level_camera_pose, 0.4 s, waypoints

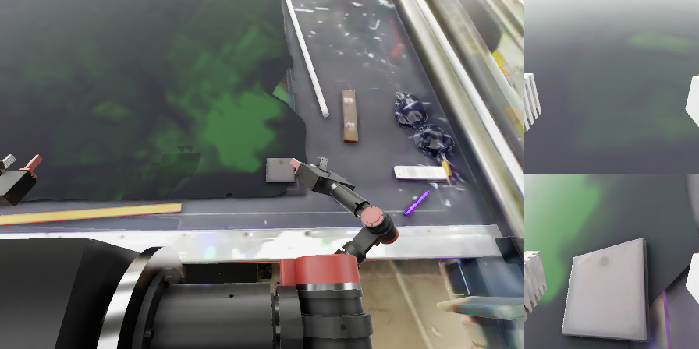R 134 664 354, -37 56 74, 84 54 2, 70. L -718 617 347, -4 33 94, 100 5 2, 70. Camera 759, 0 90 43, 100 0 0
R533666338463556574584554502070 L321654337496533594600505502070

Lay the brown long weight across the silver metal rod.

R534664339468562572590544502070
